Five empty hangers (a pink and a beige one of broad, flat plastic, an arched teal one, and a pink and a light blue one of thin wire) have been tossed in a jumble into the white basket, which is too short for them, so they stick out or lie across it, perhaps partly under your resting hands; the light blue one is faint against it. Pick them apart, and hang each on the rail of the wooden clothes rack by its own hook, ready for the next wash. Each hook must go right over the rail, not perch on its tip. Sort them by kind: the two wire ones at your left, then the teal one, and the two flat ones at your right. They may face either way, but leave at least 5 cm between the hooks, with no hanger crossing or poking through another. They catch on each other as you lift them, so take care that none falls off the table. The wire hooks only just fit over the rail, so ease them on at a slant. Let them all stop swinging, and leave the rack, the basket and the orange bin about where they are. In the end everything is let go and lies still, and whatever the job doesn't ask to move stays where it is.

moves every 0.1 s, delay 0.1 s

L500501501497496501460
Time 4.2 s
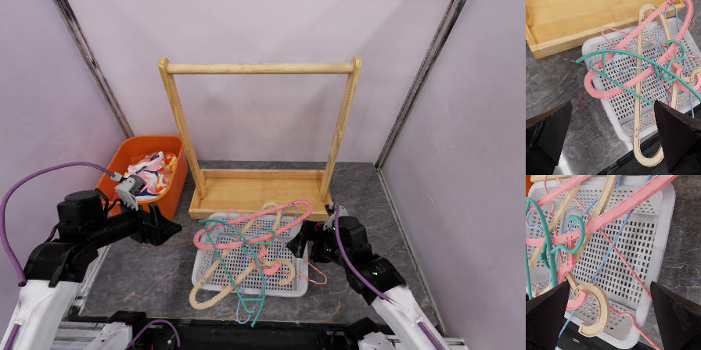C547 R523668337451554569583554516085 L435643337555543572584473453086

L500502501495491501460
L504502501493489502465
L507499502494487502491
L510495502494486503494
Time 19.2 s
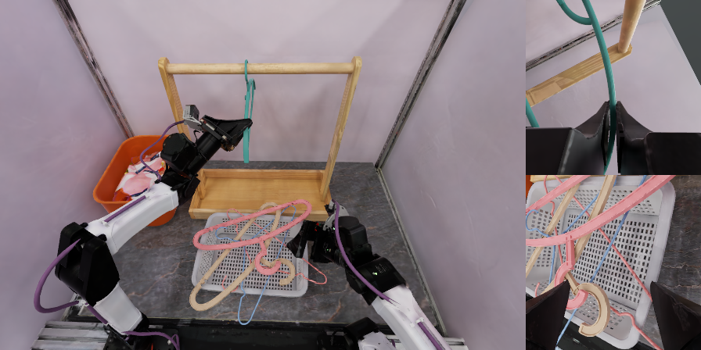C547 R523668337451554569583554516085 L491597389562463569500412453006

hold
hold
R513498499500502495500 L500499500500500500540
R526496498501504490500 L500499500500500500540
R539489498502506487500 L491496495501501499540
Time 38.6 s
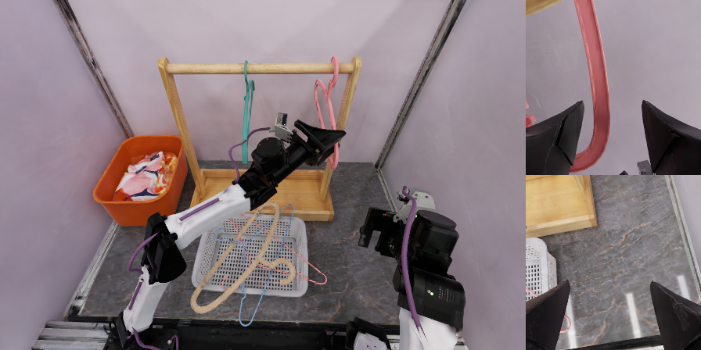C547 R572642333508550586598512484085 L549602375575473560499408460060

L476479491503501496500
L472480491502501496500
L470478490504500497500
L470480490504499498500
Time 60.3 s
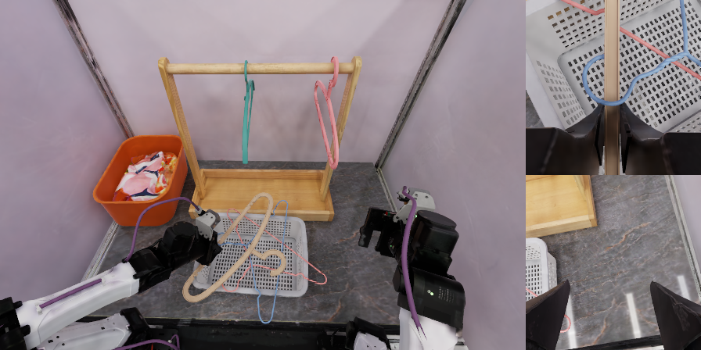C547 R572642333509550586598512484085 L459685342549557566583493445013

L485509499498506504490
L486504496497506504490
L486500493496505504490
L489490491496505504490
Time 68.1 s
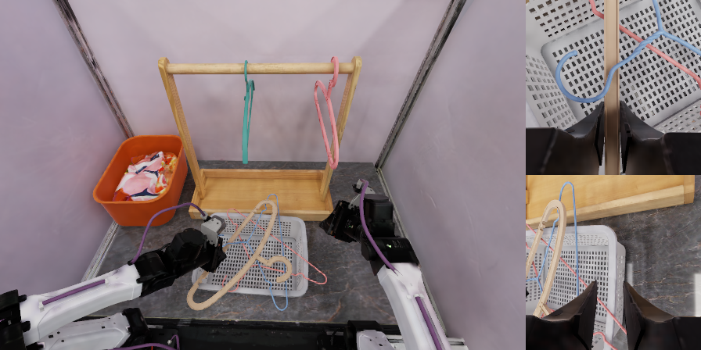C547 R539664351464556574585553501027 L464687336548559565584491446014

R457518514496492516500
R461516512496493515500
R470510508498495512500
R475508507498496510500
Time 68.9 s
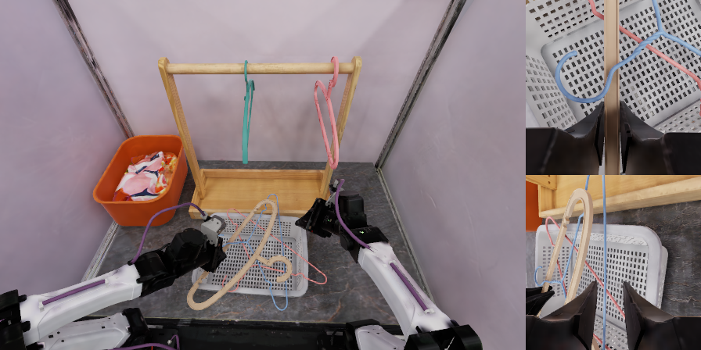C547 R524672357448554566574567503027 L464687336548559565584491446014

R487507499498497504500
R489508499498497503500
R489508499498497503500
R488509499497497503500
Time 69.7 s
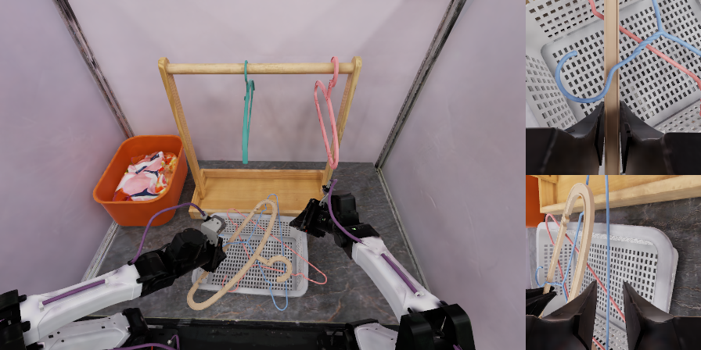C547 R520675358445555563572570502027 L464687336548559565584491446014

R494504496
R494503496
R494503496
R495503497
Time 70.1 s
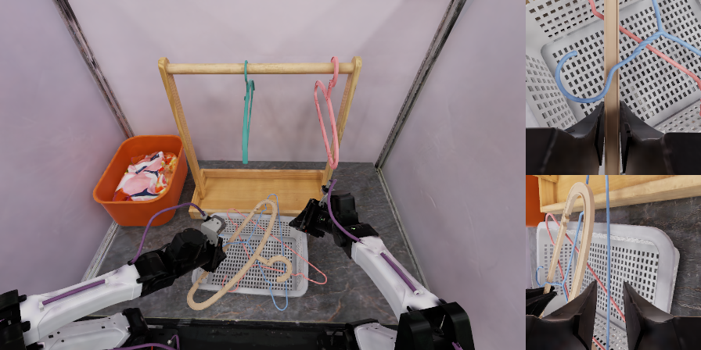C547 R520675358444555562571570503027 L464687336548559565584491446014

R497503498
R499502499
hold
hold
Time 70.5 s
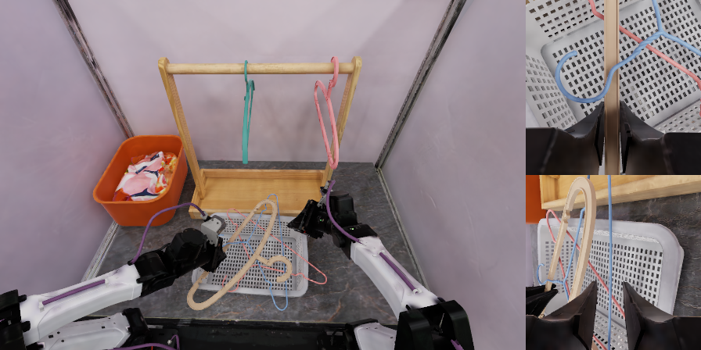C547 R519676357443555561570571502027 L464687336548559565584491446014

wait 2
R494506504502502500500
R487512509503504501500
R482519508503504501500
R483521509502504501500
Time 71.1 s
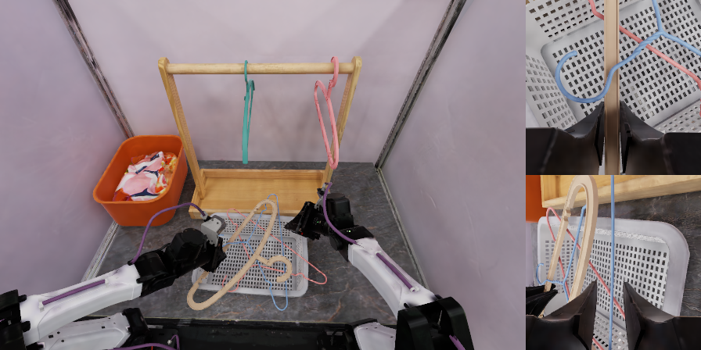C547 R514680357441554560569572503027 L464687336548559565584491446014

R487516509502504500500
R489511510503504500500
R491509509503503500500
R492510507502503499500
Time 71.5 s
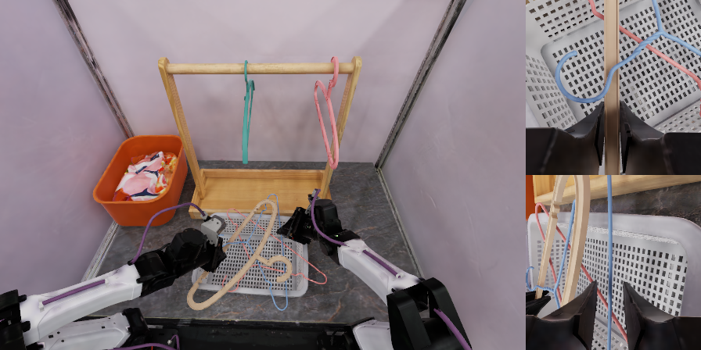C547 R509686357441554560569572503027 L464687336548559565584491446014

R496505505501502499500
R498500503501501500500
R502497503501501500474
R502497504502501500474
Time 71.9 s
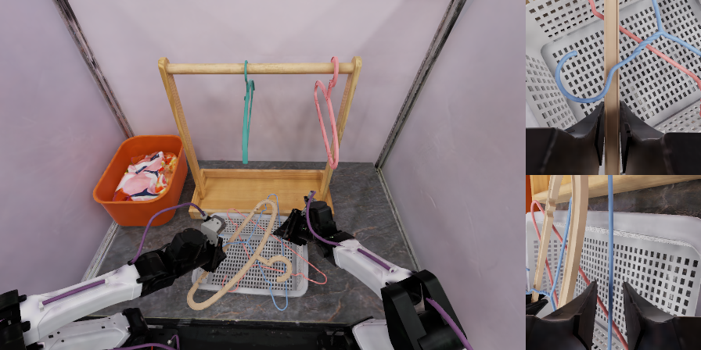C547 R508688357441554559569572503016 L464687336548559565584491446014

R503497504502501499485
R503497504
R503497504
R503497504
R502497503 L494505495499502501490
R502497503 L488510491498503503490
R501497503 L485510489498503503490
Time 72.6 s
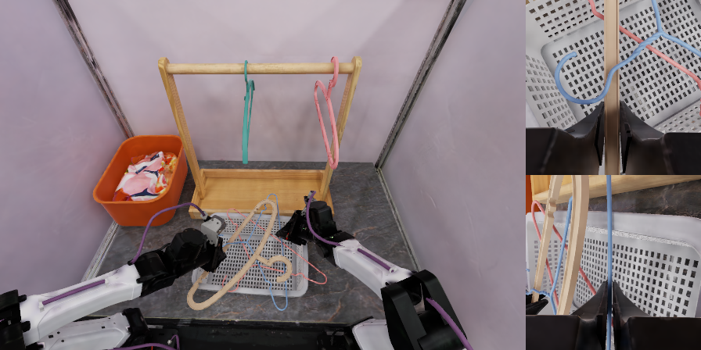C547 R508688357440554559569572503004 L464687336548559564583491445014

R501498502 L482510487497503503490
R501499502 L480511489497503503490
R501499501 L480512491497503503490
R501499501 L482512494497503503490
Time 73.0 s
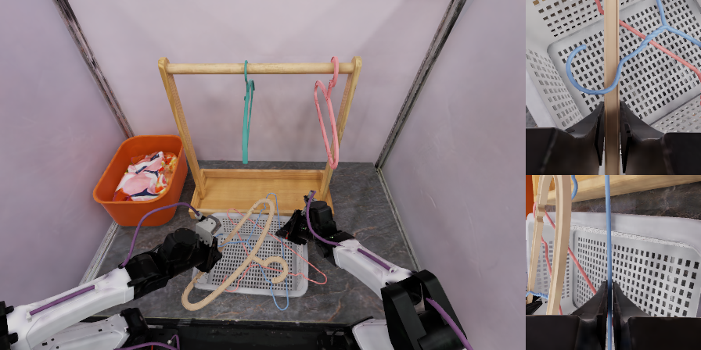C547 R508688358441554560569572503004 L460684336550557565583491445014

R501498501 L484511495496503503490
L485508496497503503490
L485505497497503503490
L486502497498503502490
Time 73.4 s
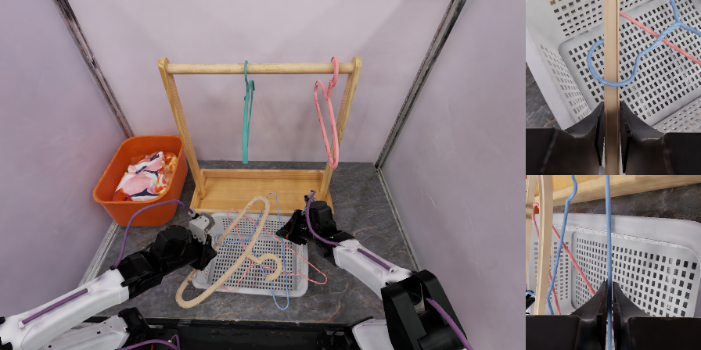C547 R508688358441554560569572503004 L457684337551557564582490444014

L484501499498502502490
L482500501
L479500502499500503490
L478500503499499504490
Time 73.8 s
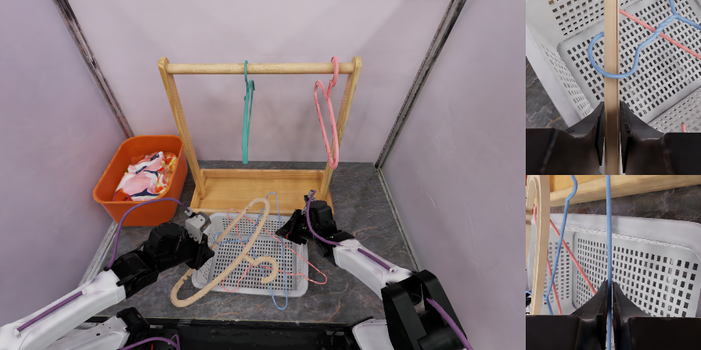C547 R508687358441553560569572504004 L455682337555557561579488440014

R501502499 L476500503499497504490
R501503499 L474501504499497505490
R502504499 L472501504499496505490
R502504499 L468498504498495506490
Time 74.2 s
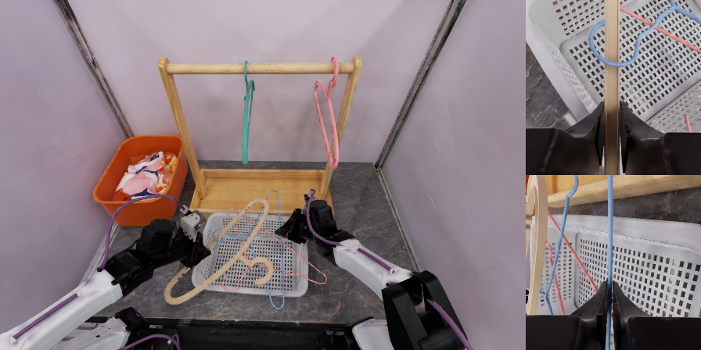C547 R507686358440553561568573504004 L452681337558557558576487436014

R502504498 L464494505497493507490
R502505498 L465482507498491506490
R503506497 L467472509500489506490
R502506497498500499523 L475468509502491504490
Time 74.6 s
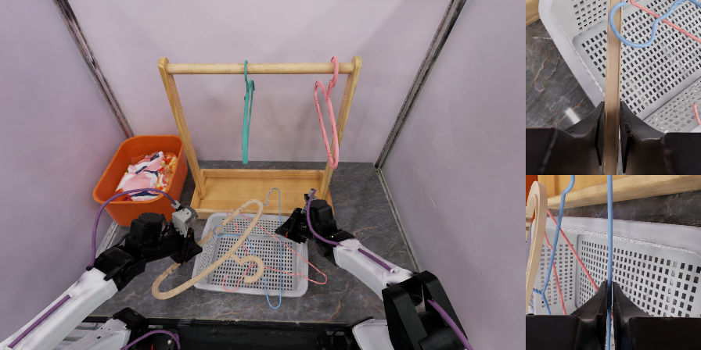C547 R507686358441553561569572504004 L444675340552559562581489442014

R501504498498500500523 L486473502501495503490
R500502499499500501520 L490491497497497503490
L492505494495498503490
R508493496498499500500 L493511493494499503490
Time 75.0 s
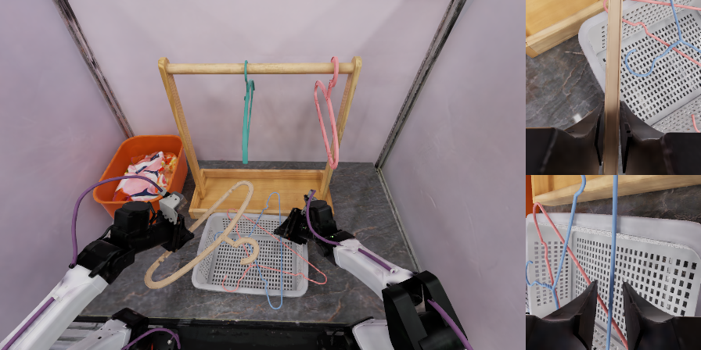C547 R508687358441554560570571504026 L442665342550555567583492444014

R515487493498498500500 L494512494495499503490
R515485493498497500500 L495510495495499503490
R511478495500497501500 L496509495496500502490
R506477497501497502500 L497508496496500502490
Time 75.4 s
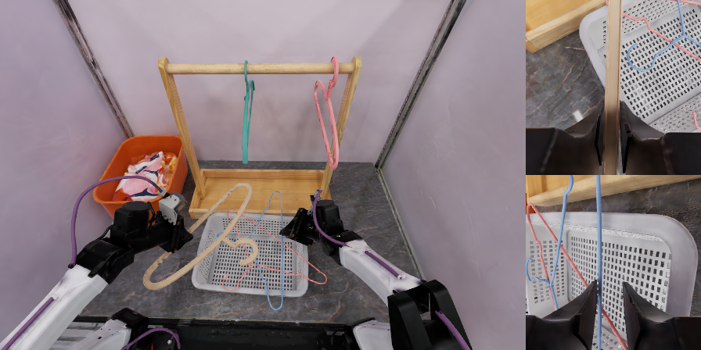C547 R514685356443557560571570501026 L441667341549557566583491445014

R505478499501497502500 L498506497
R505479500501498502500 L499504498
R503481501501498502500 L500502499
R501482501501498503500
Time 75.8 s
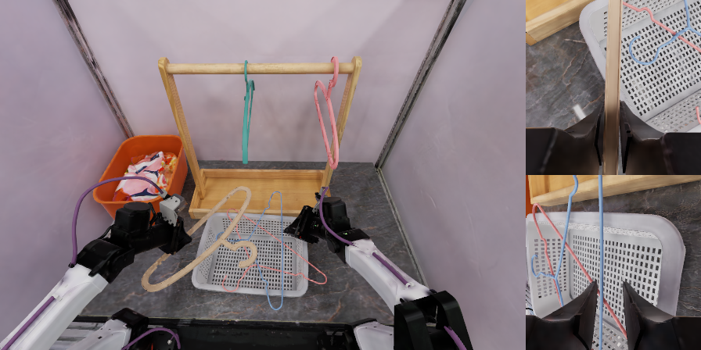C547 R517682356443557560571570501026 L440668340548560564583491445014

R501483501502498503500
R501482502502499503500
R501481503503499503500
R500481503503499503500
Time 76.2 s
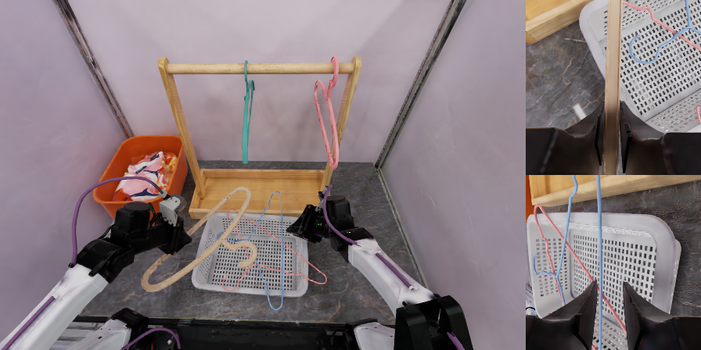C547 R519680356444557560571570500026 L440668340548560564583491445014

R498483503503498503500
R497485502502498503500
R496487502502498502500
R496487503502498502500
